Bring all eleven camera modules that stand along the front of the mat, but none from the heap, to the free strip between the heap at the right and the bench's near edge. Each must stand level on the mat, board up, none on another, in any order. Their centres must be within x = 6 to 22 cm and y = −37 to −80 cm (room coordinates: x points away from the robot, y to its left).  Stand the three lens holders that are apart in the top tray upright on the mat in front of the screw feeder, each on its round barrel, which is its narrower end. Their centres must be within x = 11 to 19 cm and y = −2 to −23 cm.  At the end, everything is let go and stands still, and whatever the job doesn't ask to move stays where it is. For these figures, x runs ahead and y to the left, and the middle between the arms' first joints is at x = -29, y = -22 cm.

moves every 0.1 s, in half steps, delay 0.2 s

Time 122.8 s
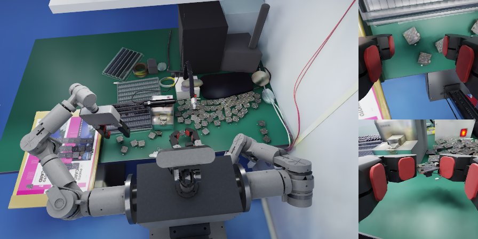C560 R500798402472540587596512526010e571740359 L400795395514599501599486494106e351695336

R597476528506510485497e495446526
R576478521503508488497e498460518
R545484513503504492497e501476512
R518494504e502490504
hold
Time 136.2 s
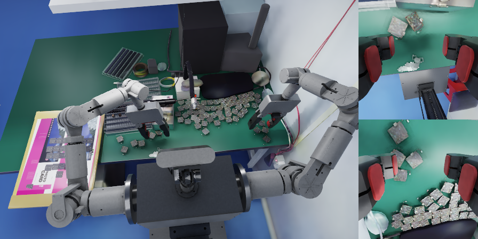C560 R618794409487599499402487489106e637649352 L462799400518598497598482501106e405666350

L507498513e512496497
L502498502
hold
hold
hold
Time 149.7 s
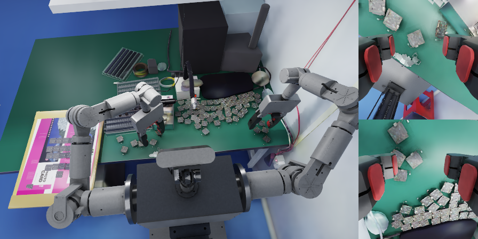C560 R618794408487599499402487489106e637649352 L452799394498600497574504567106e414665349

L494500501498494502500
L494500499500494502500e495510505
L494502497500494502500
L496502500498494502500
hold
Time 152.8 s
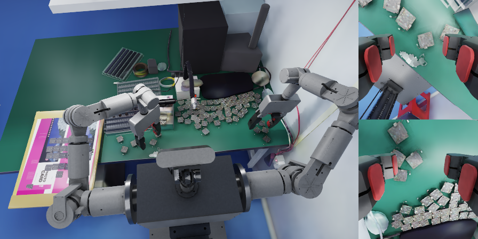C560 R618794408487599499402487489106e637649352 L449797389496600495568506573106e410664349

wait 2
L502500502500504500500e498502500
L513502506500518498500e495510505
L527504507501534494500e489524511
L535504514501546490500e482534516
L540504521501554488500e480546520
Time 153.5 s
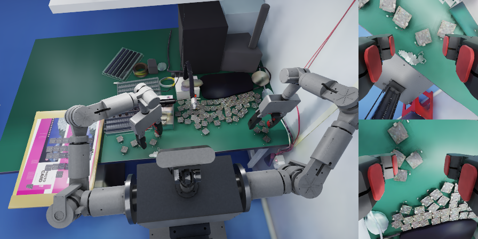C560 R618794408487599499402487489106e637649352 L454798390498600495581504559106e408668351

L539506529504558486500e478556520
L537508530506560487500e476560519
L526506533507556489500e476562515
L518508532505550489500e478564514
L506512533505542489500e479558510
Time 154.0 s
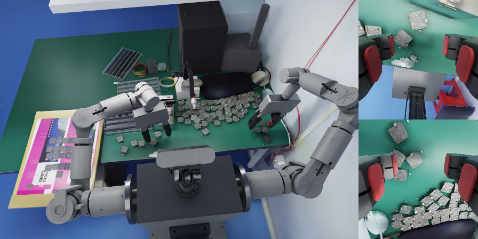C560 R618794408487599499402487489106e637649352 L463799396508600498599493515106e404680354

L499512528505534493500e481548506
L496510520505524495500e487538505
L497508512502514496500e490522501
L500504504500506500500e500510500
hold
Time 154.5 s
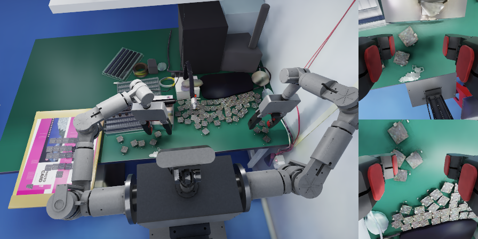C560 R618794408487599499402487489106e637649352 L463801403514599499598486487106e400691356

hold
hold
hold
L498512500
L498524500
L498528502
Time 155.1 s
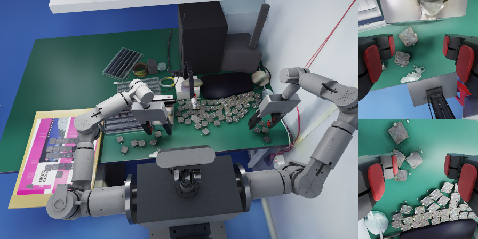C560 R618794408487599499402487489106e637649352 L462802403514599499598486487106e400692356

L500518502
L500518500
L500526500
L500522500
L500512502
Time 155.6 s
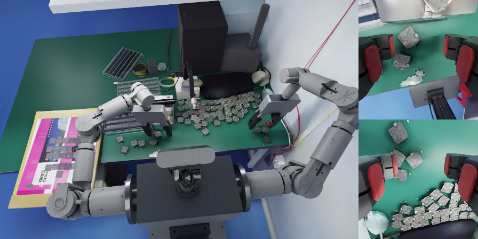C560 R618794408487599499402487489106e637649352 L462808403514599499598486486106e400695356

L500508502
L508504501
L514502500
L520500498
L526500499
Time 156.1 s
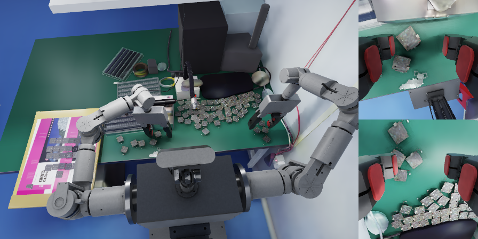C560 R618794408487599499402487489106e637649352 L463810403514599499598486486106e401697356

L529500497500502498500
L529500495500504500500
L518500498
L519500494500506500500
L523500491500510500500
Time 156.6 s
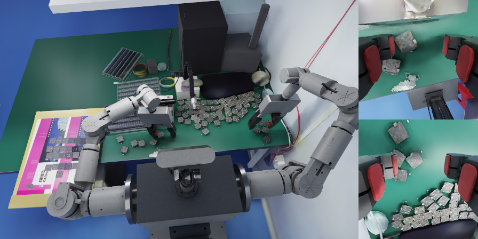C560 R618794408487599499402487489106e637649352 L471810402514599499598486484106e406697356

L519500492500508500500
L519500490500512500500
L522500486500516500500
L522500486500514500500
L522500484500514500500
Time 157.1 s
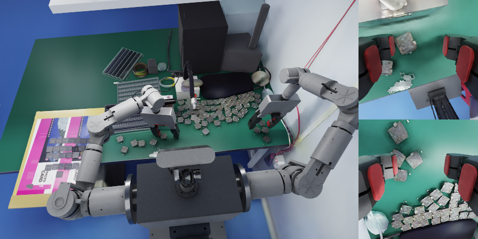C560 R618794408487599499402487489106e637649352 L475810401513599498596487474106e411697356

L522500484500516500500
L520500484500516500500
L520500484500514500500
L522500484500512500500
L515500490500508500500
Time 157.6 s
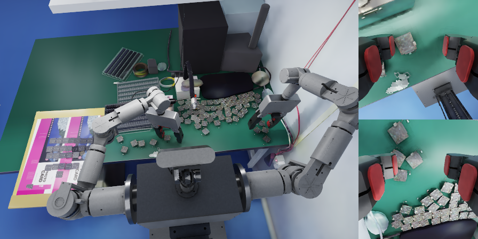C560 R618794408487599499402487489106e637649352 L481810396513599496591487461106e416697355

L511500493
L511500495
L502498500
L494496503
L492476503
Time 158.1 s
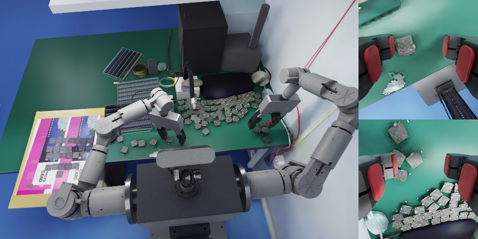C560 R618794408487599499402487489106e637649352 L484810394513599496590487458106e419696355

L494456501e492464501
L492446503e492458499
L491442505
L494468503
L498492500
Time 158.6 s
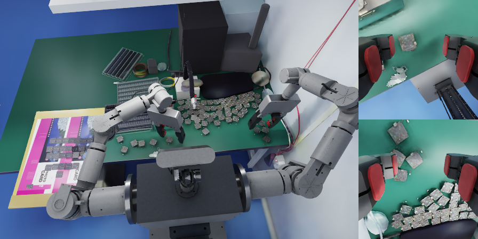C560 R618794408487599499402487489106e637649352 L482800395513599495590487458106e418691355

hold
hold
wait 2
L517506490498504496500e496508502
L563518459496512483500e489530505
L620524419492524469500e477556507
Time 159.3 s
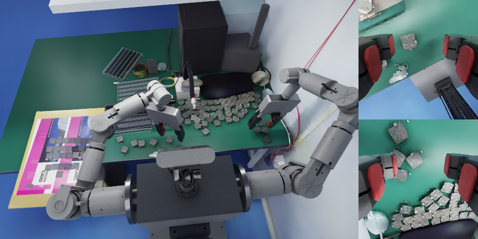C560 R618794408487599499402487489106e637649352 L485800393515599494588484456106e416694355

L670510387489530452500e475580503
L705472367489532438500e468600498
L717416366493528427500e465614490
L703362387497518419500e462620477
L667320419497508419500e464620468
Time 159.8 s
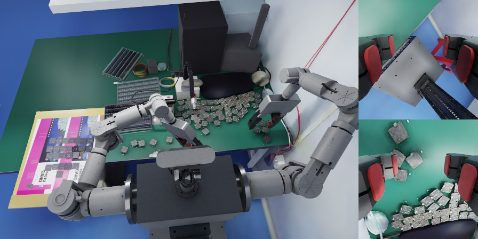C560 R618794408487599499402487489106e637649352 L529794364555581479558445440106e410712354

L622296460501500424500e472608461
L574306491504494434500e477592459
L535344514504490450500e482568464
L512406516501492472500e489540477
L503466508501496490500e497514492
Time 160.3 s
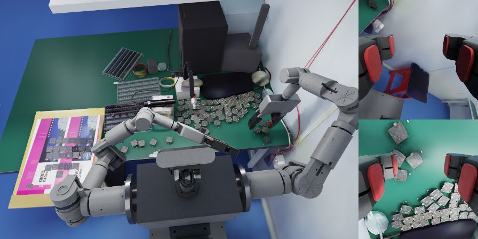C560 R618794408487599499402487489106e637649352 L558744354593532480513423437106e403736347

L500496502
hold
hold
hold
L503496506500498498500e500504498
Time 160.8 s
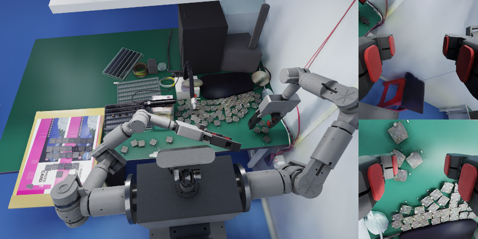C560 R618794408487599499402487489106e637649352 L558741355594528482511423437106e402741343

L510492521503494492500e501518488
L515484540506488485500e503536474
L519476559507480479500e503550460
L517466577509474475500e504560448
L505458591512468469500e508570432
L485450607516462468500e508574416
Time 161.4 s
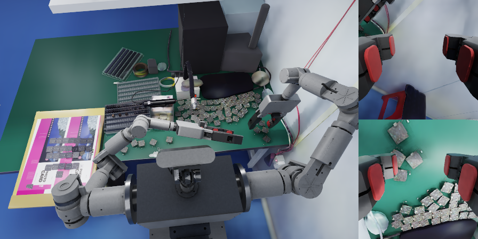C560 R618794408487599499402487489106e637649352 L562736367599514497509425434106e402751334

L460448614516456468500e509574402
L432444619518450468500e509568390
L400446615522446470500e510562378
L369454603521442474500e511552370
L343456588523440478500e512538366
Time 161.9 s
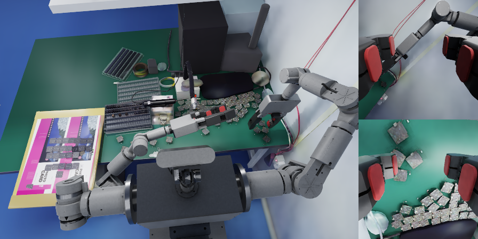C560 R618794408487599499402487489106e637649352 L548721398591482537517434427106e405768309

L325464566522440484500e512526364
L318466543521442488500e511512370
L317470519521444494500e511500374
L327474498518448498500e512492383
L345476484518454500500e510484396
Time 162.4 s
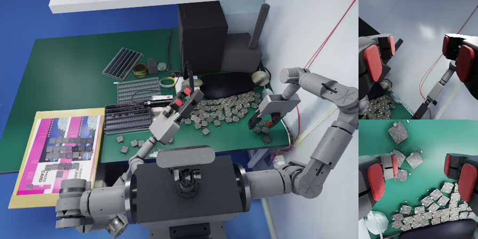C560 R618794408487599499402487489106e637649352 L503710413556459572549446431106e407774276

L368476472516460504500e508480414
L397478468513468506500e506480428
L426484475509478505500e504484450
L460492483506488503500e502490470
L485496494e501496490
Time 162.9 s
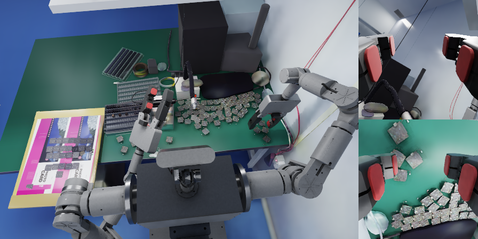C560 R618794408487599499402487489106e637649352 L470704407532450581571456445106e409771255

hold
hold
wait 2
L483528506495494505500e504494482
L442606517484482518500e502480450
L387700519468470534500e494460413
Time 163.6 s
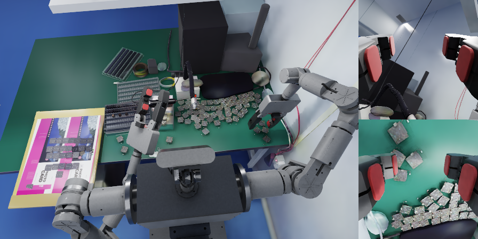C560 R618794408487599499402487489106e637649352 L467705406530450581573457447106e410767248

L348774492456464549500e491436386
L323812445447466560500e492414376
L397682452468484536500e496446429
L398672426468488536500e495440437
L357722377456486551500e495414419
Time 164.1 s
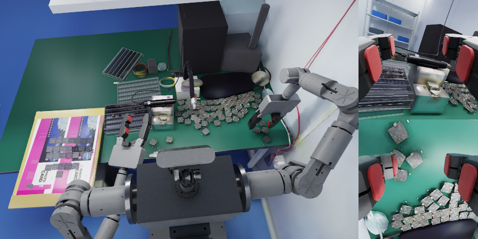C560 R618794408487599499402487489106e637649352 L433766401518493598596478481106e409753226

L363712361454490551500e494412427
L419622402470496531500e497442457
L468544460489498511500e498476484
L495508491
hold
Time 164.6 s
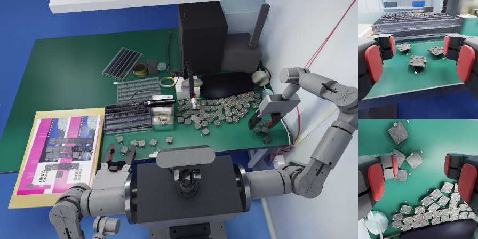C560 R618794408487599499402487489106e637649352 L407804377507525597599507491106e408739213

hold
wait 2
R501502494498496498500e500500500
R505506476495486493500e489498505
R515512457492474485500e475494509
R527512445489462475500e464492514
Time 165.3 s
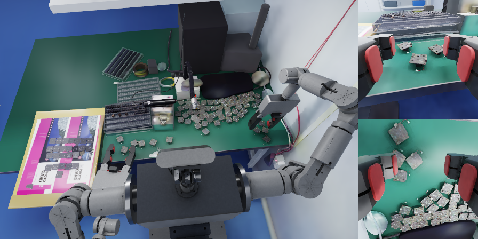C560 R618795406489599497402488485106e635648353 L407804377507524597599506491106e408738213

R541508440486450468500e454492517
R552500448484440464500e443492520
R559490463485432458500e435492519
R558478485487426456500e429494518
R553466508489422456500e426494513
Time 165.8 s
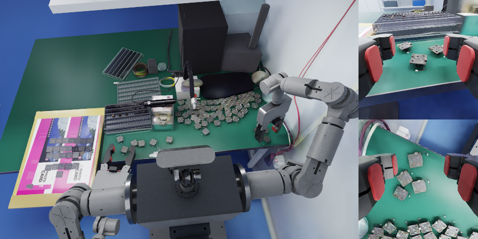C560 R630796392524596486420511440106e623647357 L407804377507524597599506491106e408738213

R538456537491420457500e424496511
R515452560493420459500e422502511
R487452573494422463500e425504507
R462456580496424467500e429504504
R443462576497430471500e435506502
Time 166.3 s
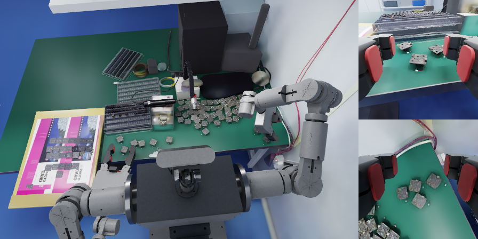C560 R637785402561578512488524404106e604646360 L407804377507524597599506491106e408738213

R430470564499440478500e444506499
R432478550500452482500e452506498
R441486535501464488500e464506498
R463492520501478494500e482502498
R487496509500492498500e494500499
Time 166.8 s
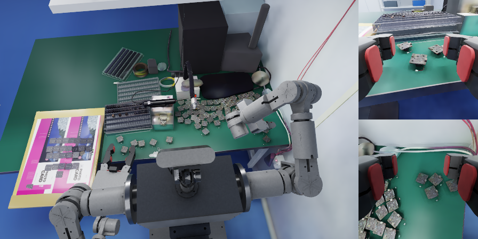C560 R621778417562566543541520411106e591648361 L407804377507524597599506491106e408738213

hold
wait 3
R500500502500498498500e498502502
R503500510499494494500e495510507
R503500523499488488500e494520515
R502500532502482484500e489532521
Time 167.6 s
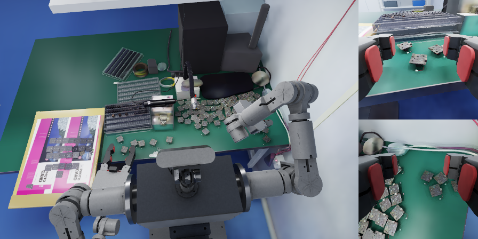C560 R619778418561565546546518413106e588650362 L407804377507524597599506491106e408738213

R495500544502476480500e487542525
R484502552503470478500e485552528
R467506557503464476500e482560530
R447512558503460476500e480570530
R423518553503456478500e481576528
